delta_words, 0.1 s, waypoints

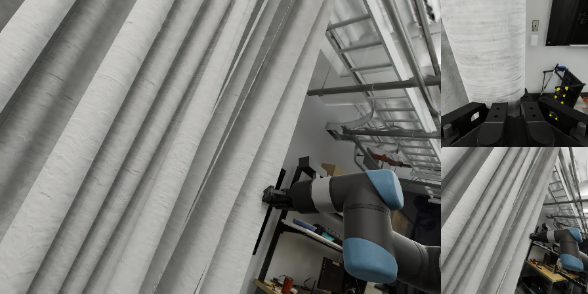R 96 -46 667, -62 35 70, 75 0 66, 7. Camera 471, -9 -20 98, 92 -40 0

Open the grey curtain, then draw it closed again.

R left 1 up 2 near 3 tipaway 0 close 7
